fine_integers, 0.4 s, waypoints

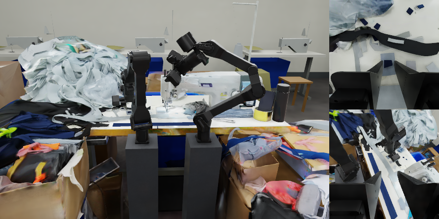R 103 18 265, 49 62 -61, 87 -39 30, 34. L 327 226 33, 50 9 -86, 17 -99 0, 23. Camera -944 91 525, 93 -5 -37, -5 -100 1
10260,1804,26485,-20998,-15899,-12580,3356,32658,22644,3257,-29780,-2490,-8037,2310

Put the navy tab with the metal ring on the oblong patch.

10380,1942,26356,-21167,-15951,-12414,3346,32704,22574,4337,-29815,-2464,-8022,2216
